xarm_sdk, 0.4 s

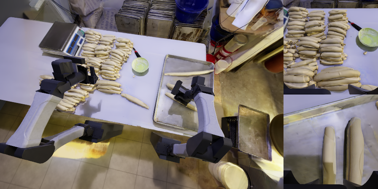R 362 -327 103, 19 22 -96, 94 -31 12, 53. L 339 307 231, 74 0 -67, 1 -100 0, 74. Camera 113 -75 794, 30 7 -95, 21 -98 -1
right.set_servo_cartesian([361.6, -326.6, 102.9, 173.0, -15.7, 73.9])
right.set_gripper_position(606)
left.set_servo_cartesian([338.7, 306.8, 230.8, 179.8, -47.5, 0.6])
left.set_gripper_position(850)

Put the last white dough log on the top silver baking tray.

right.set_servo_cartesian([346.0, -255.6, 106.3, 173.5, -16.4, 74.0])
right.set_gripper_position(692)
left.set_servo_cartesian([338.7, 306.8, 230.7, 179.8, -47.5, 0.6])
